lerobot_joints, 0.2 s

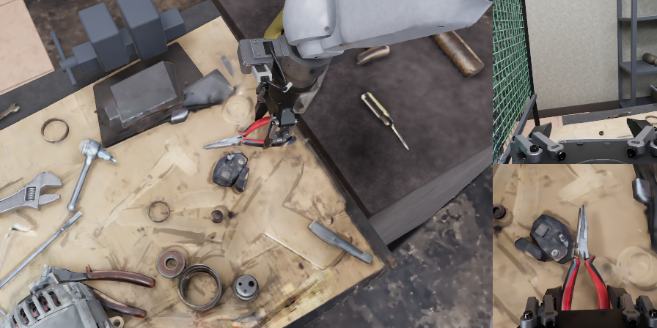R joints -114 -57 37 94 85 -9 -33, 471 -292 39, 10 22 -97, 91 -41 0, 55. L joints 99 -61 -72 -136 -40 33 21, 421 320 250, 93 -27 -24, -28 -96 -2, 90. Camera 170 -22 846, 31 -24 -92, -61 -79 0
{"right_j1.pos": -114.2, "right_j2.pos": -57.0, "right_j3.pos": 36.5, "right_j4.pos": 93.8, "right_j5.pos": 85.0, "right_j6.pos": -9.3, "right_j7.pos": -33.3, "right_grip.pos": 62, "left_j1.pos": 99.2, "left_j2.pos": -61.3, "left_j3.pos": -72.2, "left_j4.pos": -136.4, "left_j5.pos": -40.3, "left_j6.pos": 33.2, "left_j7.pos": 20.8, "left_grip.pos": 100}

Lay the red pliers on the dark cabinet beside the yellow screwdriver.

{"right_j1.pos": -111.2, "right_j2.pos": -56.9, "right_j3.pos": 36.0, "right_j4.pos": 94.6, "right_j5.pos": 85.0, "right_j6.pos": -10.1, "right_j7.pos": -34.9, "right_grip.pos": 17, "left_j1.pos": 99.2, "left_j2.pos": -61.3, "left_j3.pos": -72.2, "left_j4.pos": -136.4, "left_j5.pos": -40.3, "left_j6.pos": 33.2, "left_j7.pos": 20.8, "left_grip.pos": 100}
